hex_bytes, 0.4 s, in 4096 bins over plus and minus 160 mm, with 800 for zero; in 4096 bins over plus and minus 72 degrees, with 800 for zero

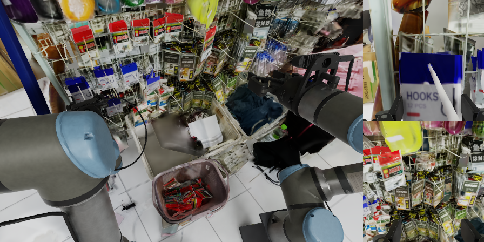R 260 354 393, -20 43 88, 98 -1 22, 75. L -339 613 492, -51 11 85, 86 0 51, 71. Camera 1229, 8 84 54, 100 -9 0

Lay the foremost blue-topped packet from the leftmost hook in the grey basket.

80080080080080080025D7F981860F8117FB801659
